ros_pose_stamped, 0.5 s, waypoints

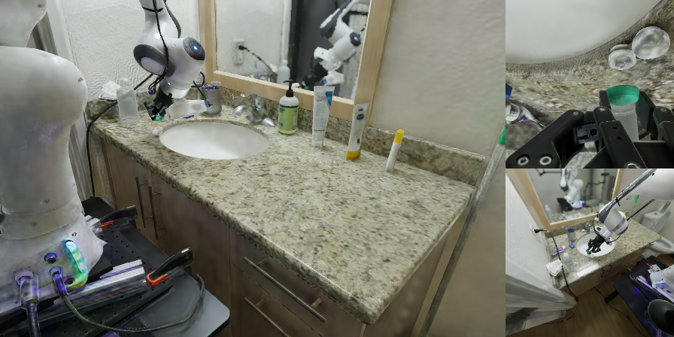R 457 378 59, 3 71 -70, -100 4 0, 31. Camera -88 -580 388, 66 61 -45, 68 -73 2
pose: {position: {x: 0.4567, y: 0.3779, z: 0.0594}, orientation: {x: -0.641, y: 0.664, z: 0.266, w: 0.279}}
gripper: {position: 0.0309}

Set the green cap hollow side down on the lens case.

pose: {position: {x: 0.4555, y: 0.3781, z: 0.0371}, orientation: {x: -0.643, y: 0.664, z: 0.263, w: 0.277}}
gripper: {position: 0.0000}
